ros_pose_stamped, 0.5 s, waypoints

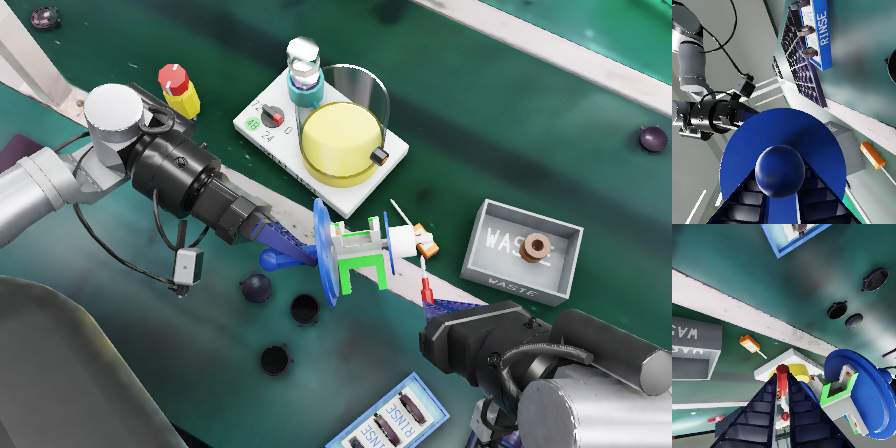R 365 -37 143, 3 51 -86, -87 44 23, 13. L 293 101 143, 24 -96 -13, 29 20 -94, 22. Camera 188 -68 869, 21 24 -95, 75 -66 0
right_pose: {position: {x: 0.3654, y: -0.0367, z: 0.1425}, orientation: {x: -0.479, y: 0.836, z: 0.223, w: 0.148}}
right_gripper: {position: 0.0125}
left_pose: {position: {x: 0.2933, y: 0.1013, z: 0.1425}, orientation: {x: 0.036, y: 0.752, z: -0.631, w: 0.187}}
left_gripper: {position: 0.0219}

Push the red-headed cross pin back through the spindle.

right_pose: {position: {x: 0.3745, y: -0.0218, z: 0.1539}, orientation: {x: -0.478, y: 0.837, z: 0.224, w: 0.148}}
right_gripper: {position: 0.0000}
left_pose: {position: {x: 0.2934, y: 0.1012, z: 0.1423}, orientation: {x: 0.035, y: 0.751, z: -0.632, w: 0.187}}
left_gripper: {position: 0.0000}
